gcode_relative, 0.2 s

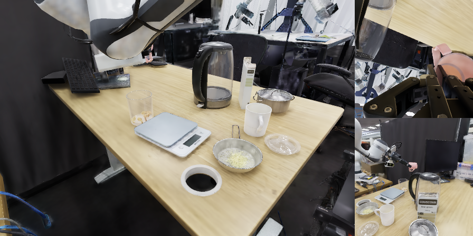R 766 159 237, 38 -80 -46, 83 51 -21, 9. Camera 202 527 344, 66 -57 -49, -67 -74 -3

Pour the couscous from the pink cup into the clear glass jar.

G91 G1 X-12.7 Y-30.2 Z32.2 A15.2 B8.4 C1.2 S0.0
